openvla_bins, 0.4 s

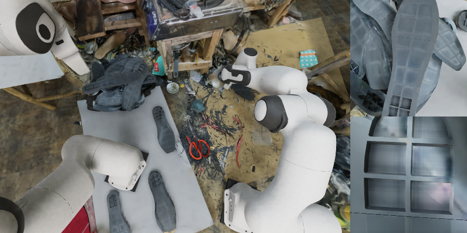R 385 -243 1031, 0 31 95, 62 -75 24, 68. L -358 -210 572, 0 32 95, 56 78 -26, 77. Camera 922, 0 -32 -95

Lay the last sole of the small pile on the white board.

122 122 79 128 128 128 197 128 128 128 128 128 128 254
